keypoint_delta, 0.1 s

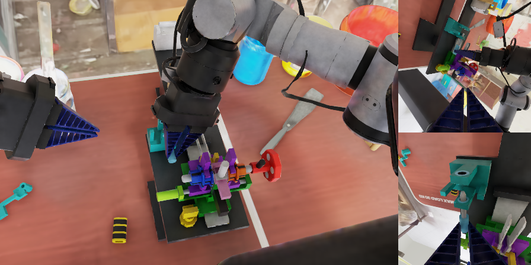R 37 651 371, -26 91 -33, 91 34 23, 14. L -92 514 322, 78 57 25, 36 -74 56, 7. Camera 856, 11 83 54, 99 -14 0

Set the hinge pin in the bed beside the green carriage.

R500500500488496497512504503 L497505500510478521480533477
